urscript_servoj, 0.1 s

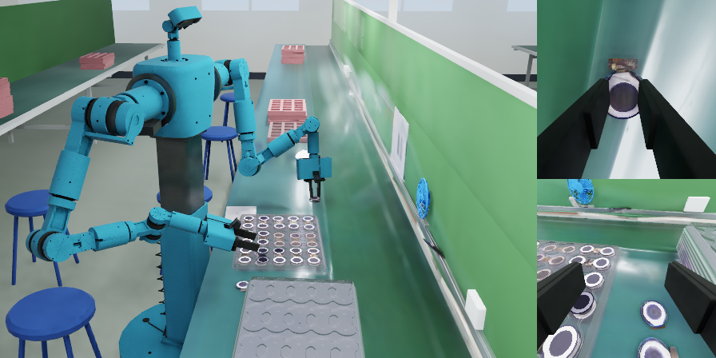R joints 88 -57 30 114 -51 -38 -108, 367 -236 130, 84 43 -34, 46 -89 0, 68. L joints -101 -101 76 -117 2 121 72, 376 454 30, 11 -17 -98, -85 -53 0, 24. Camera 938 -1680 900, -32 88 -34, 94 34 0
servoj([1.5296, -0.9994, 0.5212, 1.9957, -0.8877, -0.6565, -1.8773]) # right
rq_move(14) # right
servoj([-1.7612, -1.7552, 1.3209, -2.0503, 0.0334, 2.1193, 1.2507]) # left
rq_move(171) # left

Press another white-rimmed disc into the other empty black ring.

servoj([1.5242, -0.9962, 0.5288, 1.9886, -0.8958, -0.6457, -1.8657]) # right
rq_move(16) # right
servoj([-1.7575, -1.7556, 1.3206, -2.0472, 0.0326, 2.1125, 1.2511]) # left
rq_move(176) # left
